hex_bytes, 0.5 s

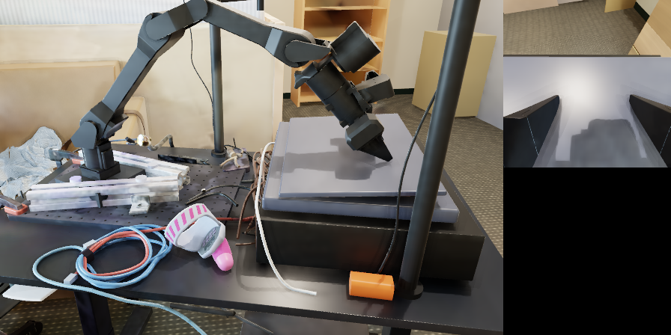R 245 287 705, 69 72 -8, -12 0 -99, 86. Camera 459, 0 43 91, 100 0 0

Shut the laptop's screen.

7A77F685C800800800000
